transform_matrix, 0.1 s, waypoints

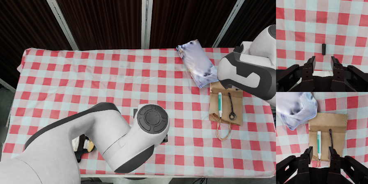R 470 -361 146, 0 -3 -100, -10 -99 3, 35. L 232 -22 141, 1 1 -100, 6 -100 -1, 35. Camera 109 -7 895, 39 3 -92, 5 -100 -1
right matrix: 0.995 -0.097 0.003 0.470 -0.096 -0.995 -0.031 -0.361 0.006 0.031 -1.000 0.146; gripper: 0.035
left matrix: 0.998 0.063 0.008 0.232 0.063 -0.998 0.015 -0.022 0.009 -0.014 -1.000 0.141; gripper: 0.035

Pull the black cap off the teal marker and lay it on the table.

right matrix: 0.996 -0.090 0.000 0.467 -0.090 -0.996 0.002 -0.357 0.000 -0.002 -1.000 0.152
left matrix: 0.999 0.050 -0.003 0.230 0.050 -0.999 -0.008 -0.023 -0.004 0.008 -1.000 0.145
